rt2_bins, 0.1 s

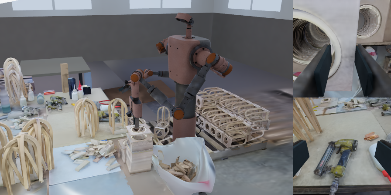R 388 -402 220, 91 7 -42, 2 -99 -12, 78. L 488 309 246, -1 -2 -100, -4 -100 2, 27. Camera 938 1742 964, -32 -88 -34, -94 34 0

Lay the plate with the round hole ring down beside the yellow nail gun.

0 138 134 138 139 134 133 0 129 116 142 116 129 129 255
